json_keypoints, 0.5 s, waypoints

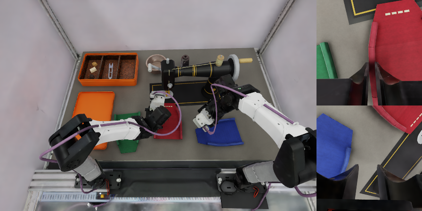R 269 -164 113, 2 49 -87, 71 61 35, 33. L 280 61 42, 73 -8 -68, -13 -99 -2, 10. Camera -100 10 858, 49 4 -87, 2 -100 -4
{"right": {"points": [267.5, -223.4, 217.8, 250.5, -180.6, 103.9, 288.3, -148.4, 122.7]}, "left": {"points": [191.9, 71.4, 123.1, 277.5, 46.4, 41.3, 281.6, 76.6, 42.1]}}

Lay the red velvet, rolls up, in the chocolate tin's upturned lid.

{"right": {"points": [267.5, -223.4, 217.7, 250.9, -180.2, 103.9, 287.9, -148.8, 122.3]}, "left": {"points": [178.3, 193.5, 173.2, 265.7, 167.8, 94.4, 269.5, 187.6, 94.7]}}
